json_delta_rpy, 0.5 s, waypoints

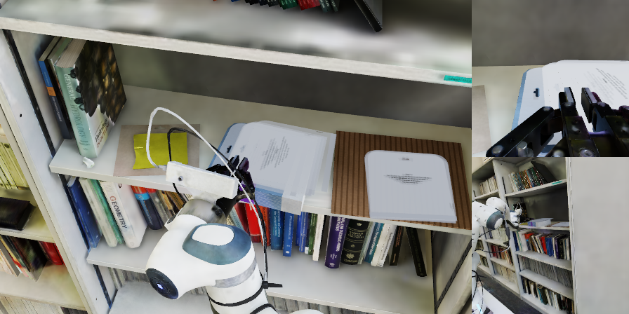R 755 65 512, 95 -30 -13, -29 -95 7, 12. Camera -5 -4 1354, 68 7 -73, 9 -100 -1

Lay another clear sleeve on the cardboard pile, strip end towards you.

{"arm": {"position": {"x": -53.9, "y": -5.2, "z": 19.6}, "rotation": {"roll": 11.0, "pitch": -4.0, "yaw": 2.4}, "grip": 0.32}}
